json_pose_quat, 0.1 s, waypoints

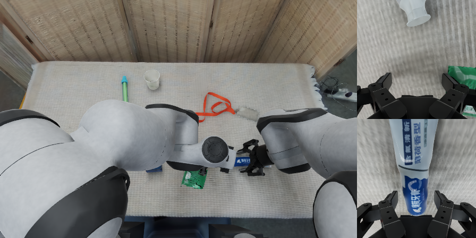R 329 -258 26, -3 50 -87, -100 -4 1, 62. L 347 -113 14, 17 -5 -98, -96 24 -18, 85. Camera 154 -5 846, 40 1 -92, 2 -100 0
{"right": {"position": [0.329, -0.258, 0.026], "rotation": [0.177, -0.697, 0.668, 0.189], "gripper": 0.062}, "left": {"position": [0.347, -0.113, 0.014], "rotation": [0.053, -0.614, 0.784, -0.071], "gripper": 0.085}}

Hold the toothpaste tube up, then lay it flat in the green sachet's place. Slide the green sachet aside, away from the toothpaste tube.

{"right": {"rotation": [0.176, -0.700, 0.666, 0.187]}, "left": {"position": [0.347, -0.113, 0.013], "rotation": [0.052, -0.615, 0.783, -0.071]}}
